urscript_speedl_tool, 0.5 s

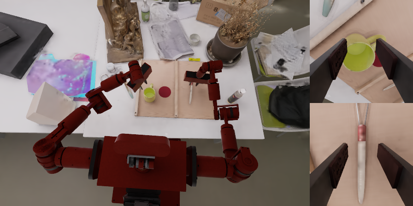R 287 1107 528, 2 99 14, 99 0 -15, 40. L -58 1012 471, 10 99 11, 61 -15 78, 40. Camera 1166, 1 94 33, 100 -1 0

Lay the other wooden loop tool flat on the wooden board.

speedl(in_tool([0.000, 0.000, 0.000, 0.00, 0.00, 0.00]), a=5) # right
rq_move(147) # right
speedl(in_tool([0.152, -0.060, 0.077, 0.03, 0.54, 0.76]), a=5) # left
rq_move(147) # left
